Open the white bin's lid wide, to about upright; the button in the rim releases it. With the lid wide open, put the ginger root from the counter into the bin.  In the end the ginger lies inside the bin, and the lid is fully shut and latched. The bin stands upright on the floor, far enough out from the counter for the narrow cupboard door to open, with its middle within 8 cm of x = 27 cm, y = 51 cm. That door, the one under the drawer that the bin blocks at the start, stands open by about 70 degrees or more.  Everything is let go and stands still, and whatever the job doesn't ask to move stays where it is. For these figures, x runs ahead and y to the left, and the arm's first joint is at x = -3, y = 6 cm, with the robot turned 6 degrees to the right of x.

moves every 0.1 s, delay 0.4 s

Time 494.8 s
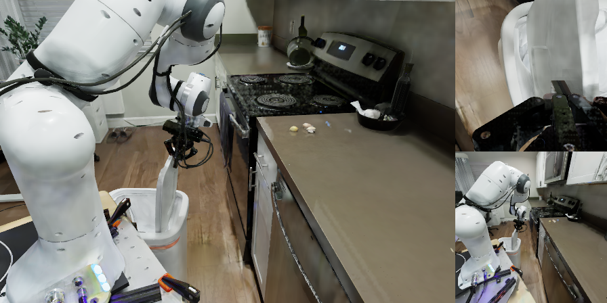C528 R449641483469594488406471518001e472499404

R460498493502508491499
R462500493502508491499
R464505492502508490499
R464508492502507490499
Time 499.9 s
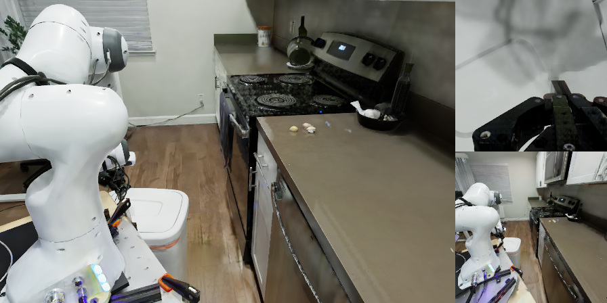C528 R390684492499600510414494550002e412526429

R549483497500504497500
R548483499500504498506
R548483501500504498500
R548483502501505498507
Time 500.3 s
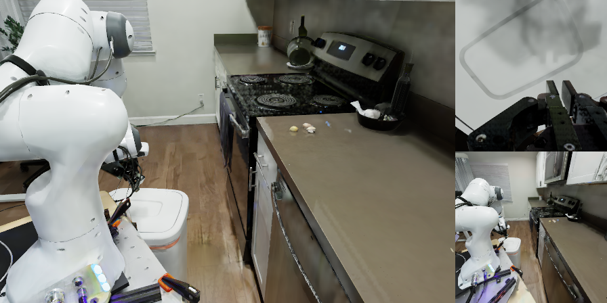C528 R406677496503599512417496556011e417519428

R548483503501505497500
R547483504502505497506
R546484505502505497500
R546485506502506497505
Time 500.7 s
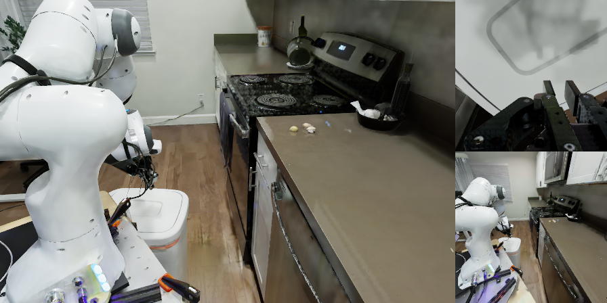C528 R420675498508599512420499560018e422518428

R546486507503507497500
R547487508503509497505
R547489508503509496500
R546491508503510496505
